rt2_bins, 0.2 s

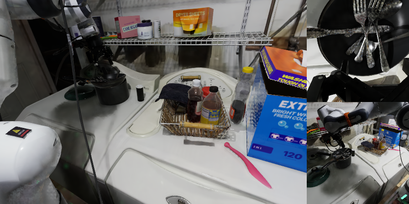R 582 277 197, -1 -31 -95, 100 -3 0, 84. Camera -17 -358 452, 74 44 -51, 47 -88 -7

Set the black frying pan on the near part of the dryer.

0 124 138 129 126 130 138 1
